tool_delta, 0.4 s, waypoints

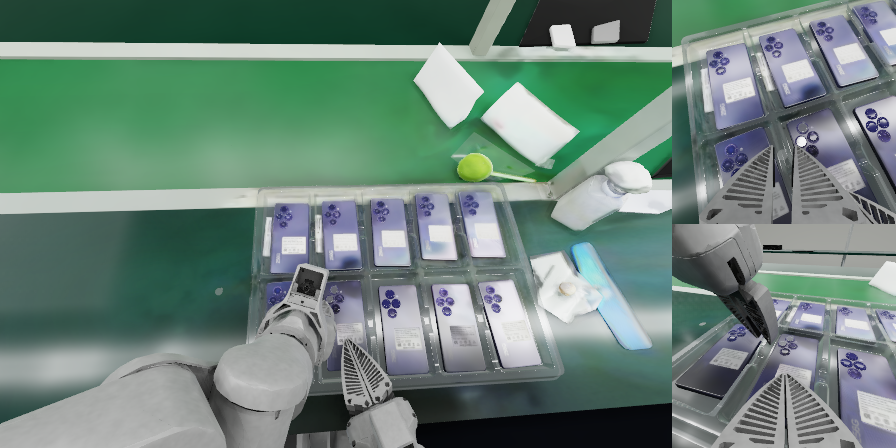R 50 584 19, -30 52 80, 94 0 35, 0. L -16 571 94, 10 92 38, 96 1 -27, 24. Camera 611, 4 91 42, 100 -5 0

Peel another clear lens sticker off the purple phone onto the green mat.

R498501500500499500500 L504500502500501500501
